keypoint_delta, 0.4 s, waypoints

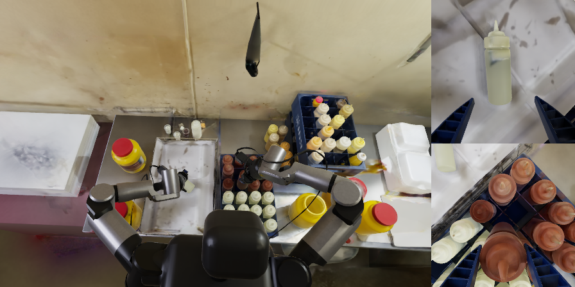R 165 1081 397, -23 95 21, 68 1 73, 55. L -161 1202 406, 1 93 38, 58 -31 75, 79. Camera 1359, 2 88 47, 100 -2 0

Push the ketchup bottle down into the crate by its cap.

R501557499525499532470499473 L503583520491501499497497504
